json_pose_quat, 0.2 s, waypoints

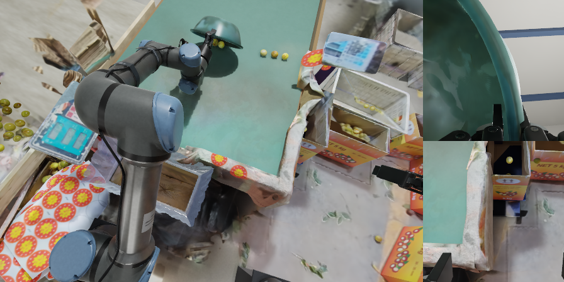R 377 -367 826, 49 1 -87, -3 -100 -2, 87. L 942 201 590, 100 -5 7, -7 -4 100, 12. Camera 146 36 1240, 40 3 -91, 28 -95 9
{"right": {"position": [0.377, -0.367, 0.826], "rotation": [0.007, -0.967, 0.016, -0.254], "gripper": 0.087}, "left": {"position": [0.942, 0.201, 0.590], "rotation": [0.519, 0.504, 0.460, 0.515], "gripper": 0.012}}

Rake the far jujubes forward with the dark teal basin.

{"left": {"position": [0.932, 0.202, 0.594], "rotation": [0.519, 0.503, 0.458, 0.517], "gripper": 0.000}}
